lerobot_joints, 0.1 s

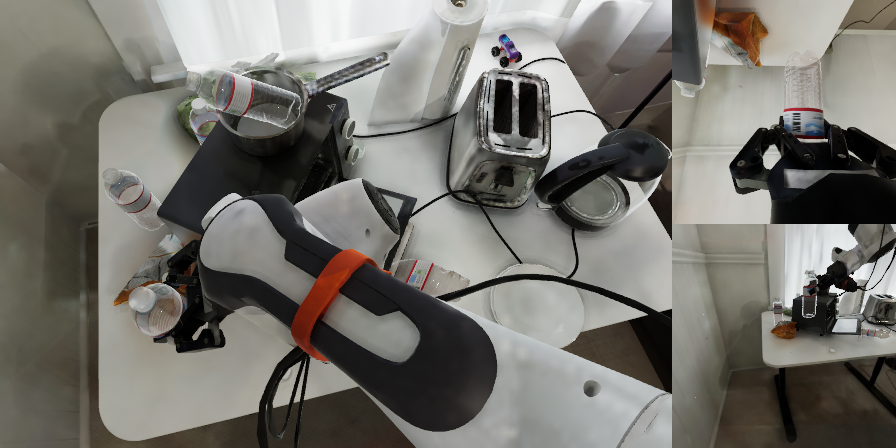R joints 27 10 5 -118 77 135 -114, 503 463 283, 1 85 -53, -100 1 0, 61. Camera 322 268 856, 40 -10 -91, -26 -97 0
{"j1.pos": 27.2, "j2.pos": 10.3, "j3.pos": 4.6, "j4.pos": -117.8, "j5.pos": 76.9, "j6.pos": 135.0, "j7.pos": -113.6, "grip.pos": 69}

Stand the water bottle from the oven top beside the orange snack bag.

{"j1.pos": 27.4, "j2.pos": 11.7, "j3.pos": 5.8, "j4.pos": -119.4, "j5.pos": 81.8, "j6.pos": 134.8, "j7.pos": -119.3, "grip.pos": 23}
